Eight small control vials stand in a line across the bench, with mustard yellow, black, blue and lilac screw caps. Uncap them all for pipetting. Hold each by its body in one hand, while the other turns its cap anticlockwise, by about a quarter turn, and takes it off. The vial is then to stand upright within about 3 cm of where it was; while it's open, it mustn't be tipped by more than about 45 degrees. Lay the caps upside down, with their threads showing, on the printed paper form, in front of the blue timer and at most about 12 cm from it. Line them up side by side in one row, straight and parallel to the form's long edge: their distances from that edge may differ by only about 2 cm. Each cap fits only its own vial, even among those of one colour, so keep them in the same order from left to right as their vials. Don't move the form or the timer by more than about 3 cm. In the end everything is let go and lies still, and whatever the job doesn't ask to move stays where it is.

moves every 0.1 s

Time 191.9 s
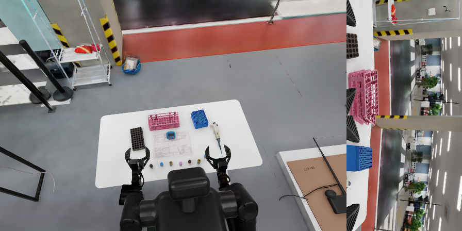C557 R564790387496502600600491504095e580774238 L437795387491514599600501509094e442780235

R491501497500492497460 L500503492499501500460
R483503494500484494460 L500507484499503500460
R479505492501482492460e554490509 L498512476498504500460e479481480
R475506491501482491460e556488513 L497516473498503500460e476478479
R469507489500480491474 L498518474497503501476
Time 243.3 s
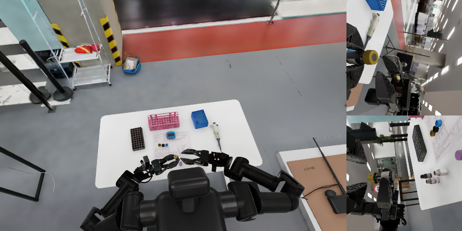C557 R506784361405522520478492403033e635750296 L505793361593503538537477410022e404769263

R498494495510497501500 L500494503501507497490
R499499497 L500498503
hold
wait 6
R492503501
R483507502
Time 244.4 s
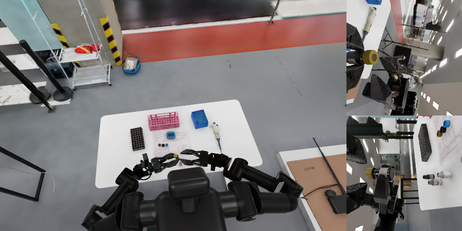C557 R504784360404520519480497402033e634752296 L505792362594501534534477409022e404770266

R482506503
R486505504
R489504504
R490504503
R494502502500500500476
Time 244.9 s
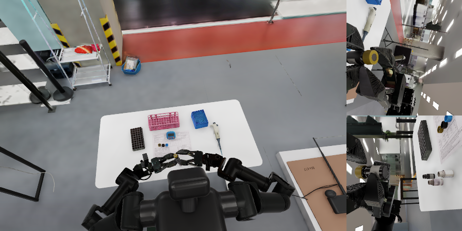C557 R497786361404520519480497402031e629760298 L505792362594501534534477409022e404770266

R498501502500500500476
R500501502500500500482
R499500500500500500488
R499500499497493500488 L501500499503507499490
R499500498494485501488 L501499498506515499490
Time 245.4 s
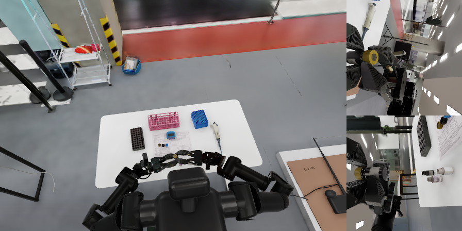C557 R497787361403520511487494401022e627761300 L505793361596500527526479406022e405771269

R500499501493482502490 L501499501508518498490
R500499501493482502490 L501499502508518498490
R500500502493483502490 L501500502507517498490
R499500502493483502490 L500500503507517498490
R499500502493483502490 L500501503506517498490
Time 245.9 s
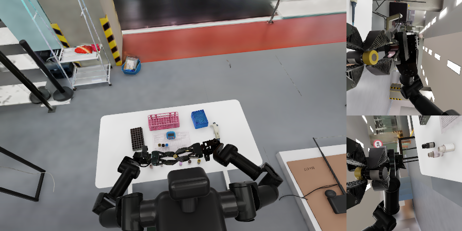C557 R497786360404516477520482404022e618765313 L505792359600495493493492401022e412776285

R500500502493483502490 L500500503506517498490
R499498501493482502490 L500501503507517498490
R499498502493482502490 L500501503507517498490
R498496503496490501490 L500501504504509499490
R497495504 L500501505
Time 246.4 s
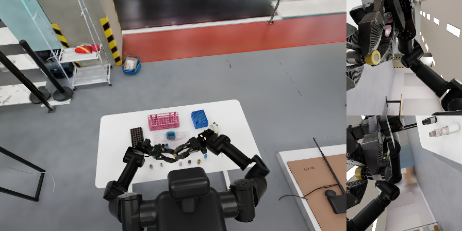C557 R497785360413509452544474414022e607766325 L505792359595494468468502405022e421778300

R497493501 L501501502
R497491500
R497491500 Le494495504
R498495501e503493505 Le492494504
R499497501e503494504 L499503499
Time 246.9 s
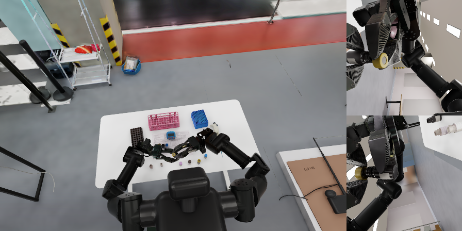C557 R495782360413509452545474415022e607765327 L505792360595494468468502405022e420777301

R502501501
R501501502
R501500502
hold
hold
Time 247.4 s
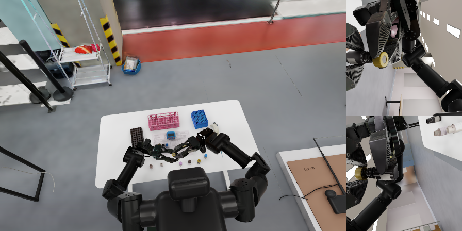C557 R495782360413509452545474414022e608764327 L505792360595494468468502405022e420776301

hold
hold
hold
R501497506503508499490 L496505501499493502490
R502495513506515498490 L493510502498485503490
R504495514507517498490 L490515499497482504490
